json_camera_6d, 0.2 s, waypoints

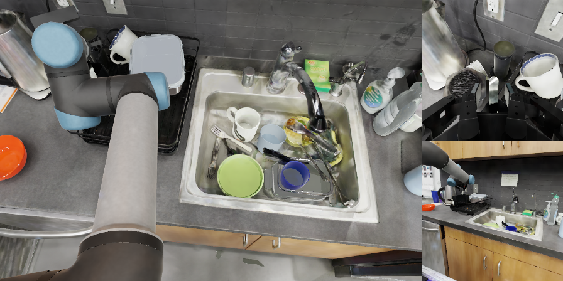R -354 -239 730, -31 -25 92, 90 -39 19, 36. Camera 753, 0 -45 -89
{"arm": {"position": [-0.354, -0.239, 0.730], "rotation": [-0.310, -0.884, -0.349, 0.900, -0.392, 0.193], "gripper": 0.036}}

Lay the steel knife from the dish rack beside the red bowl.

{"arm": {"position": [-0.351, -0.238, 0.726], "rotation": [-0.316, -0.878, -0.359, 0.894, -0.402, 0.196], "gripper": 0.036}}
